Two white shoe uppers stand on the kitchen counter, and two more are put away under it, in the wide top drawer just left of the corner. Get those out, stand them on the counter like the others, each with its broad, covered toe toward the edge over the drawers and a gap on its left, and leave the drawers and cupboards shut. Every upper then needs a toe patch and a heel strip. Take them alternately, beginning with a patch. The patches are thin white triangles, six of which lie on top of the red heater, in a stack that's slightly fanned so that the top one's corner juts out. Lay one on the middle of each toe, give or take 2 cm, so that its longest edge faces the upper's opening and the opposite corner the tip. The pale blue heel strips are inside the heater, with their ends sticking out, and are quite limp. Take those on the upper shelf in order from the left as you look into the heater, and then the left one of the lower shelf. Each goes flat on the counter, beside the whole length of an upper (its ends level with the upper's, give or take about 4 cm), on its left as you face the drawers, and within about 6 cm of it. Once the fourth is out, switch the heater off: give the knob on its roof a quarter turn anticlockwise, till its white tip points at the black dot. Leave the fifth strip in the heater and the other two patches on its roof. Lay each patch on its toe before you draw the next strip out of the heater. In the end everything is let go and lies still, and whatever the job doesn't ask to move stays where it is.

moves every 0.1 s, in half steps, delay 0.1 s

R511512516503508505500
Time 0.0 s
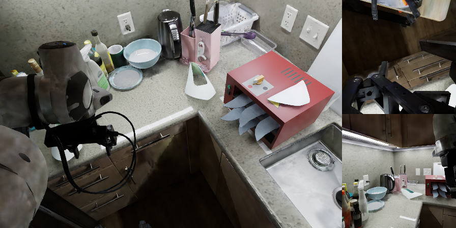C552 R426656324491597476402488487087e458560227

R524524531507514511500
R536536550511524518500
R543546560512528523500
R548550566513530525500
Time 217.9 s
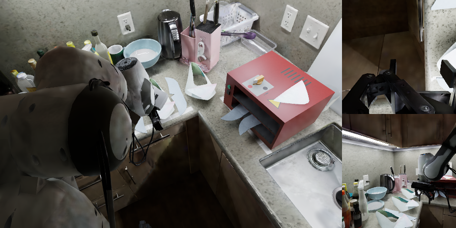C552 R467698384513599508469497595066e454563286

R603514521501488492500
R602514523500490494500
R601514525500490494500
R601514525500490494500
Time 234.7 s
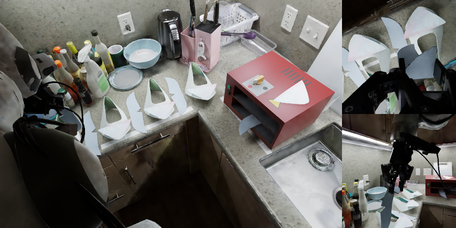C552 R383649363489599512401490494043e453556257

R395500481491474501490
R393500480491476501490
R392500482489474501490
R393502486489474501490
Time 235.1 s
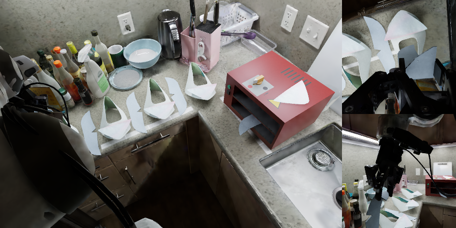C552 R369649361487599510402488483043e449557262

R394506495489472501490
R394512503489472503490
R398518517489476503490
R400524529489480501490
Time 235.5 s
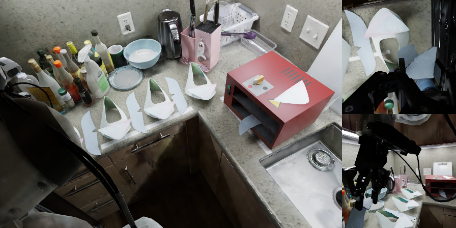C552 R355650360484599507405487471043e443559269

R408530544491486501490
R413534554491490501490
R423538563491494501490
R429540569491494501490
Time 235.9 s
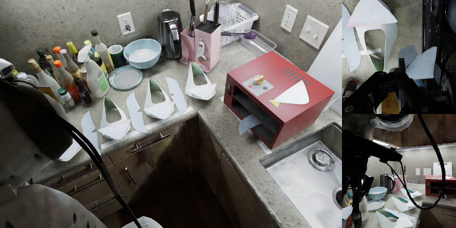C552 R344654366482598504407485466043e435563278

R435542576492496499490
R440544579492496499490
R446544583492496499490
R449544584494496500490
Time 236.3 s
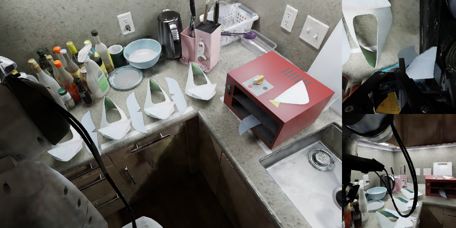C552 R335660377481598503408483466043e428570289

R461554555490496499490
R473564525486494498490
R490568484483494494490
R502566454482494496490
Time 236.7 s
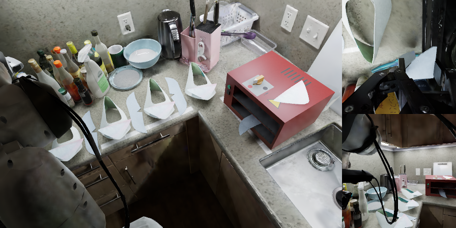C552 R332669385481598500408482466043e423578297

R509560434482494496490
R515558421482494498490
R521558416482494498490
R526558414483494501490
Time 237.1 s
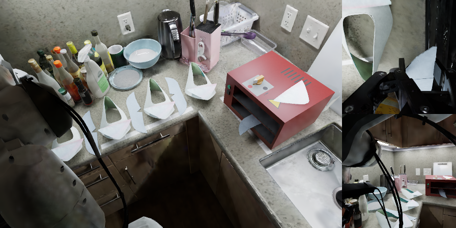C552 R333680378484598492408482466043e421580299

R528556414485496501490
R528554413487496502490
R528554414489496503490
R526554414491496501490
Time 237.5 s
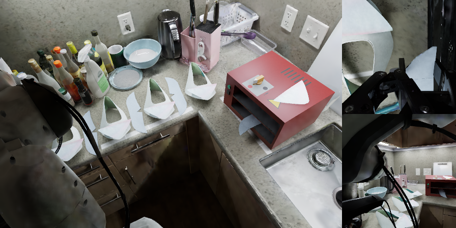C552 R336690368485598485408480466043e422579298

R523558415491498501490
R520560418494498500490
R517564421494498500490
R514564425494498500490
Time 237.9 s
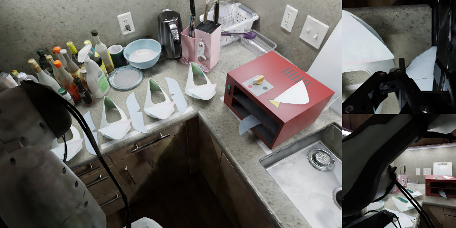C552 R339700358486597481408480466043e422578297

R510542444
R503542451501498503490
R499542458506500502490
R497544457508500501490
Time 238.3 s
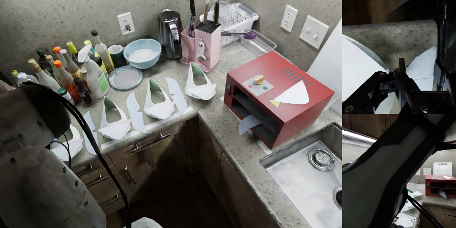C552 R341708351486597480408480466043e422578297

R498534461
R498530468504502499490
R500526475505502497490
R500526479505502497490
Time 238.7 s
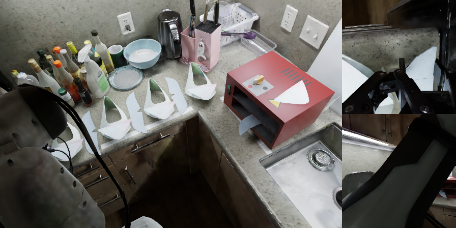C552 R341713346485598484409480464043e421578296

R500526481505502497490
R501526484505502497490
R502524486505502497490
R502524486506502496490
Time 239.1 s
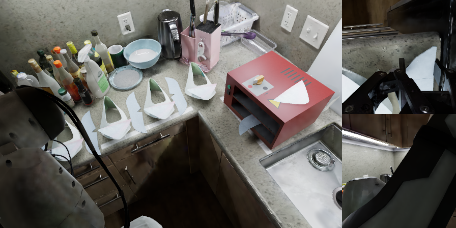C552 R341716344485598485409480464043e420578295

R502522486506502496490
R502518488506502496490
R501512490
R502508492
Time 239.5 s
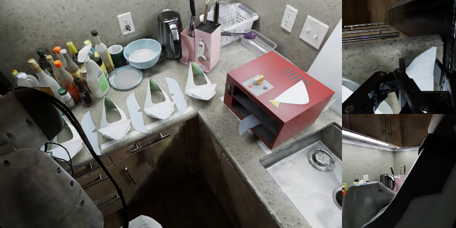C552 R341719343485598488408482464043e419579295

R502506494
R503506497
R503506497
R501504496
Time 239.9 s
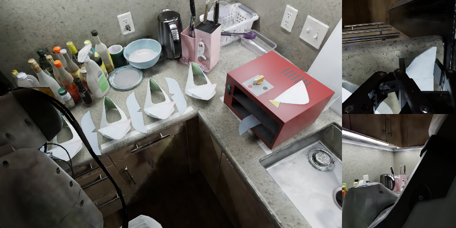C552 R341719343486598488408482464043e419579295

R501504496
R501502498
hold
hold
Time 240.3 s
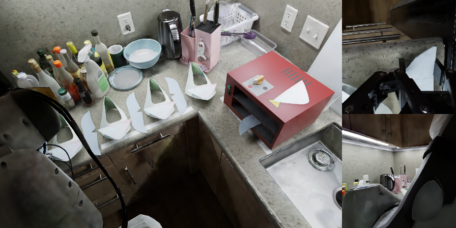C552 R341720342487598489408483465043e418579294

hold
R500500500500500500514
R498500499500500500511
R498500499500500500511
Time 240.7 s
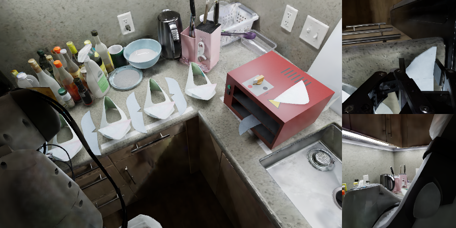C552 R341720342487598489408484465045e418579294

R498500499499500502505
hold
hold
hold
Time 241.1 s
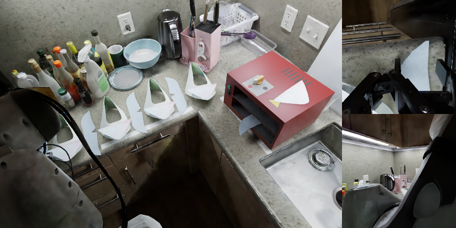C552 R341720342486599489408483465054e418579294

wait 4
R503466503496500507500
R508434507494500513500
R525398514490500518500
R545370517489500520500
R573382513492504512500
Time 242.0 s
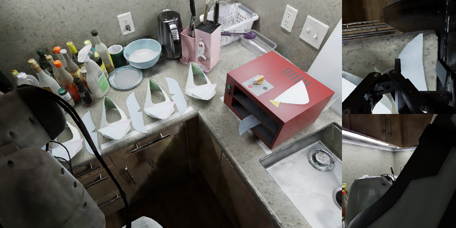C552 R340713345479597487409476467054e422576294

R592404509495508503500
R576440493496506499500
R577460489495508496500
R580470492495508496500
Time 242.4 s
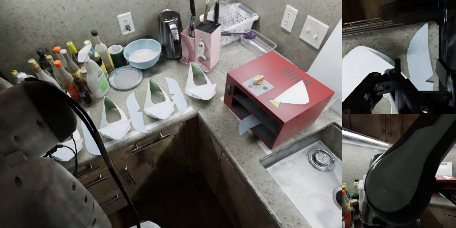C552 R350701350475596488408472472054e432569289

R592472503496512494500
R602468510496512494500
R606464511496514494500
R604462509495514496500
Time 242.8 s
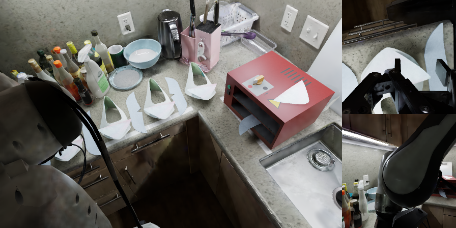C552 R362699352476596489406474478054e436566286

R603460506495514496500
R601460506495514496500
R599462505495514496500
R599462507497514497500
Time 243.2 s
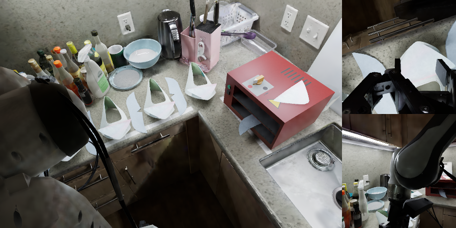C552 R377696357477597491404476487054e441563282

R599462507497514497500
R599464507497512497500
R599464507495512496500
R599464507495512496500
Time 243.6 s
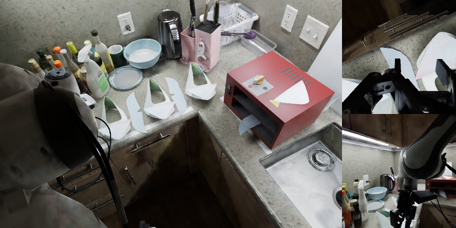C552 R390693361478597493403477495054e445561278

R599464507496512494500
R601464508496512494500
R599466507496512494500
R598466509496514494500
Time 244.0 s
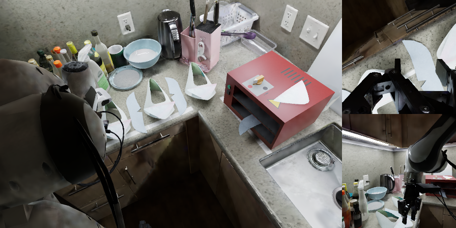C552 R404689364479597494402479504054e448560275

R598466509496514494500
R598466509496514494500
R598466509496514494500
R598466509496514494500
